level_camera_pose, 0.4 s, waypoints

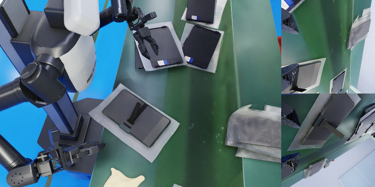R -181 1097 409, 81 35 48, 56 -71 -42, 58. L 70 1056 893, 45 55 -70, -61 -37 -70, 68. Camera 1242, 0 85 53, 100 0 0
R455774352581535548556429458058 L517764473545555430439463430068

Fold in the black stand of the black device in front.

R451776356580534550555424465052 L516765469543555428438460433067
